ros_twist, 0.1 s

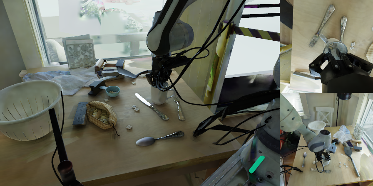R 504 -26 72, 1 1 -100, 10 99 1, 29. Camera -61 539 558, 65 -53 -54, -63 -78 0

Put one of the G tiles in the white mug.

twist: {linear: {x: 0.018, y: -0.018, z: 0.132}, angular: {x: -0.01, y: 0.01, z: 0.02}}
gripper: {position: 0.030}
